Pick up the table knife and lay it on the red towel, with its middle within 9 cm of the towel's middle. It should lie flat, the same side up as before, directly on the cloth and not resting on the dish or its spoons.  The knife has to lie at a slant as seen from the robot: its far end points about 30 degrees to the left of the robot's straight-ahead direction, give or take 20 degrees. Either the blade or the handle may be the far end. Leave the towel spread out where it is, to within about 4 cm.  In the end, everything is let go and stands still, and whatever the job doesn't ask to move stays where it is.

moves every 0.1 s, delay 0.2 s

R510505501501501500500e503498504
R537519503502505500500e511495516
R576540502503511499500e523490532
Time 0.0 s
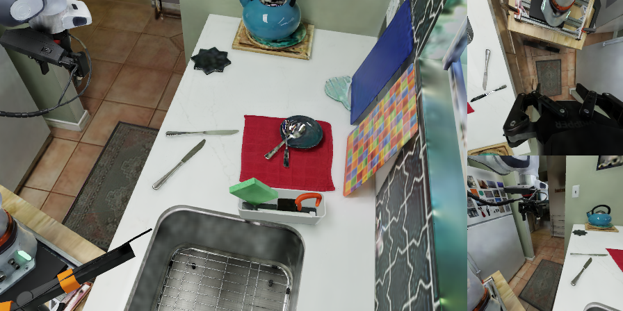C553 R391683445485599499406486531088e335615348

R617564492503517497500e537487549
R598555490501513498500e532489544
R612568473499514496500e540492551
R620573455497515492500e545496553
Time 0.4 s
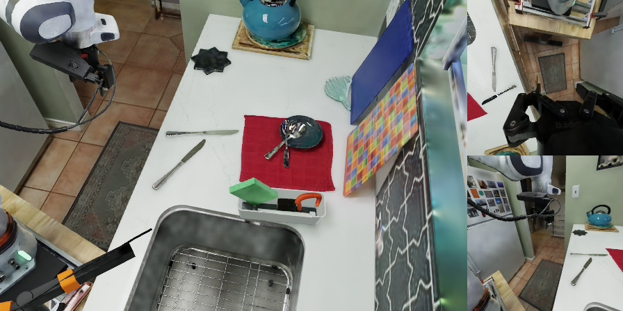C553 R411694444486599505410485542088e340614353

R594554462497511492500e535498541
R594557445494511491500e538501541
R584550442493510491500e536504537
R571539448494508491500e530505531
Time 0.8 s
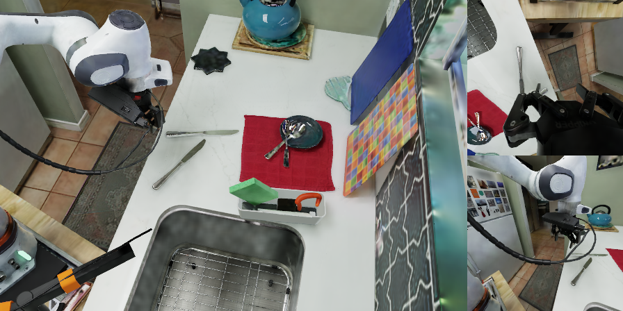C553 R441714432491599506418490556088e351612366

R548524465495504494500e521504522
R528509484497501496500
R515500497498499497500
R511496501499498498500
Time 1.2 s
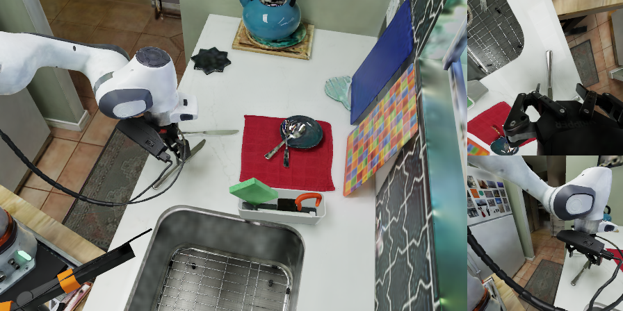C553 R458726417498600501423498564088e358613373

R509496501
R508496500
R507498500
R505499500
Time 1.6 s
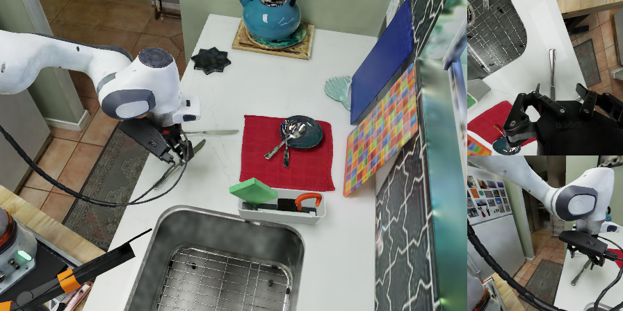C553 R460726417499600501423499564088e359613374

R503501500
R501501499
hold
hold
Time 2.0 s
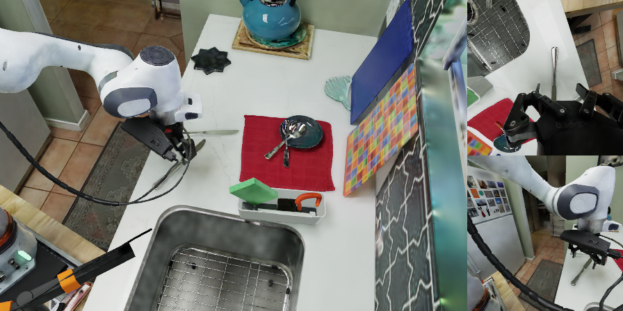C553 R462726417500600500422500563088e360613375

hold
hold
R499502500500500500460
R499505500500499500460
R498507500500499500460
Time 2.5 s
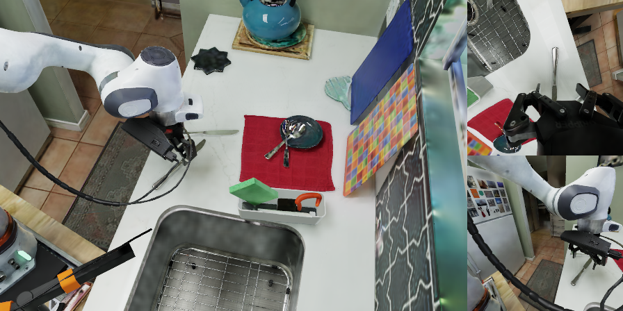C553 R462726417500600500422500563087e360613375

R498510500500499500466
R498512500501499499476
R498512500501499499487
R497513500
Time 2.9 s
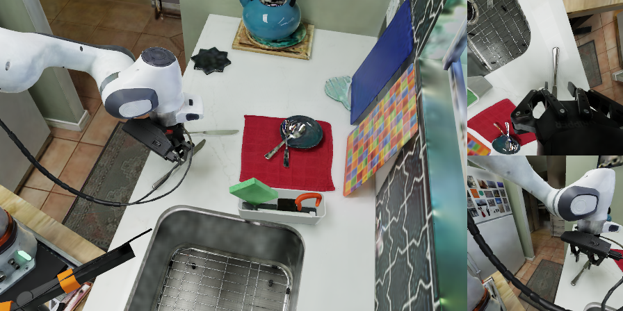C553 R462727417500600499421500562049e360613376

R496513500
R495512501
R495513501
R495513502
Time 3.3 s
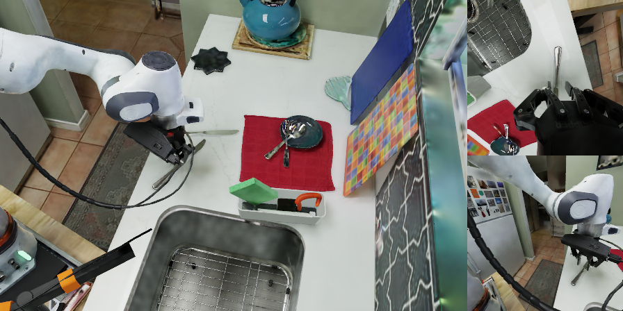C553 R462730417501600499421501561041e361614377

R495512502
R496513502
R496513502
R495513503
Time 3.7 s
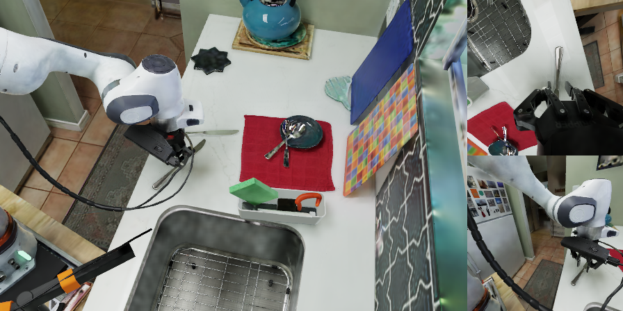C553 R462732416501600498420502561041e362614378

R495513503503500501500
R495513504503500501500
R495513504503501501500
R495513504503501501500
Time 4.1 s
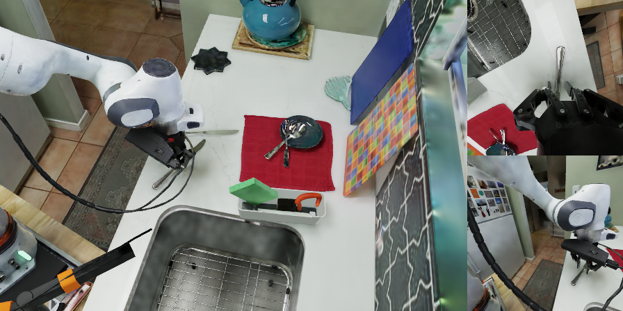C553 R462735416501600497420502560041e363614379

R495514504503501501500
R495514504503501501500
R495514503503501501500
R495513503503502501500
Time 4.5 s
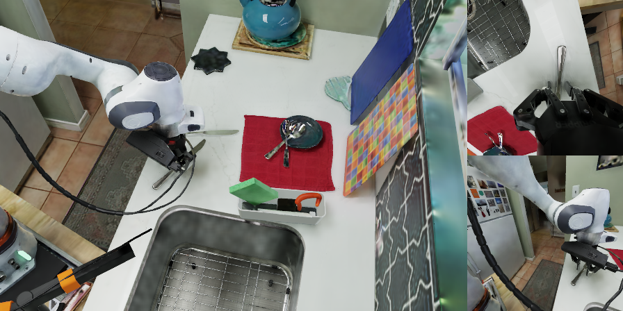C553 R462738416501600497420502560041e364615380

R495514503503502501500
R500500500500500500500
hold
hold
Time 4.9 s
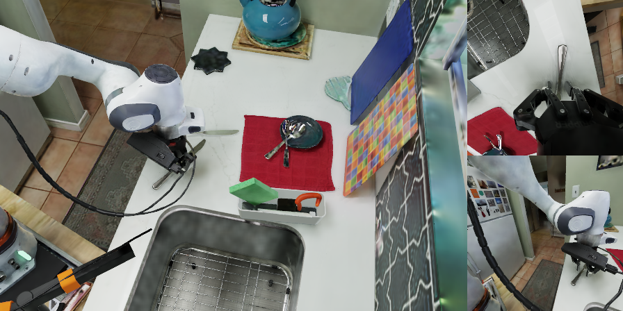C553 R463739416501600498420502560041e365615381

hold
R500499500500501500460
R500498500500501500460
R499498500500501500462
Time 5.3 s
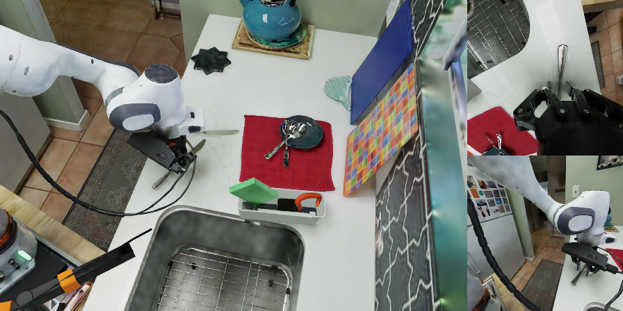C553 R463739416501600498420502559040e365615381

R499499500500501500473
R498499499500501501483
R498499500500501501488
R498497500500501501488
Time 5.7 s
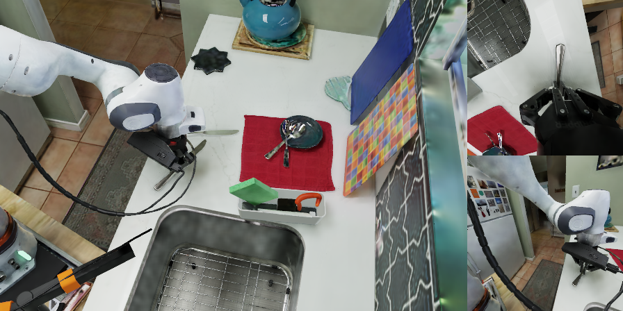C553 R463738416501600498419502559012e365615381

R498495500500501501488
R500488501
R502481501
R518467506500497501490
R533455511501494501490
